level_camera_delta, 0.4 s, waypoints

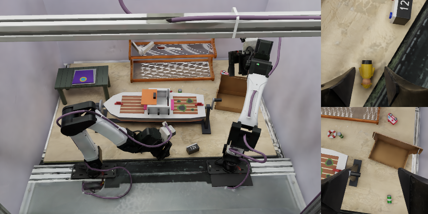R 338 809 930, -15 52 84, 98 0 18, 87. L 20 1139 728, 67 60 44, 56 -2 -83, 50. Camera 1172, 0 75 66, 100 0 0

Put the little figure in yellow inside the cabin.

R499500499500501500500 L490514500501500503501
